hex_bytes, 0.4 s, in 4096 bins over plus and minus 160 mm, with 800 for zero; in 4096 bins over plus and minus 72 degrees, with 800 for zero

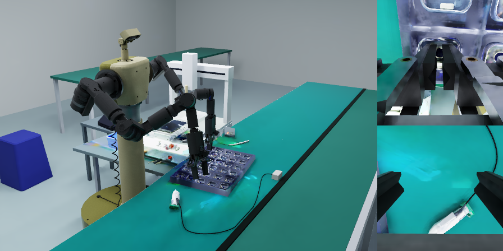R 55 726 1327, 15 92 -35, -51 -23 -83, 76. L 126 829 1878, 0 100 0, -40 0 -92, 6. Camera 859, 0 34 94, 100 0 0

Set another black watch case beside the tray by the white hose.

8008008008008008000008008027008008017FCFFF
